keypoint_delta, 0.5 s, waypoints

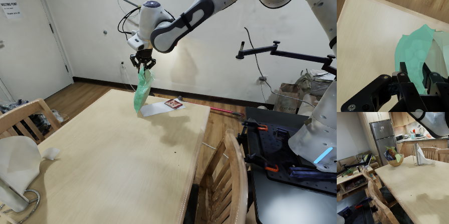R -149 352 871, -24 92 30, 97 23 8, 25. Camera 596, 0 59 81, 100 0 0

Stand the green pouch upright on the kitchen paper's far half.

R470501487566519489516497498
